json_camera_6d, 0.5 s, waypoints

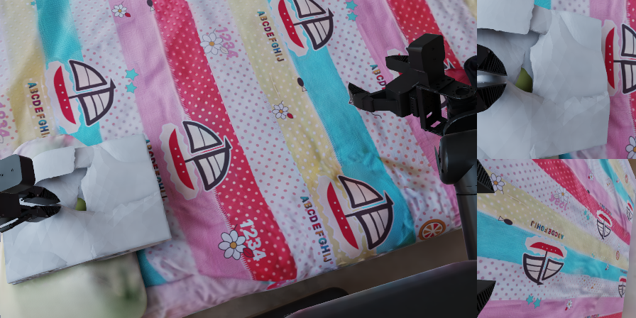R 256 -175 861, -48 -44 76, 81 -56 19, 94. L -362 90 810, 36 18 92, 28 91 -29, 9. Camera 929, 0 -31 -95
{"right": {"position": [0.256, -0.175, 0.861], "rotation": [-0.345, -0.702, -0.623, 0.807, -0.561, 0.186], "gripper": 0.094}, "left": {"position": [-0.362, 0.090, 0.810], "rotation": [0.889, -0.364, -0.279, 0.283, 0.914, -0.291], "gripper": 0.009}}

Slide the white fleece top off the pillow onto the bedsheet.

{"right": {"position": [0.256, -0.175, 0.861], "rotation": [-0.345, -0.702, -0.623, 0.807, -0.561, 0.186], "gripper": 0.094}, "left": {"position": [-0.344, 0.083, 0.808], "rotation": [0.890, -0.359, -0.282, 0.277, 0.915, -0.292], "gripper": 0.000}}
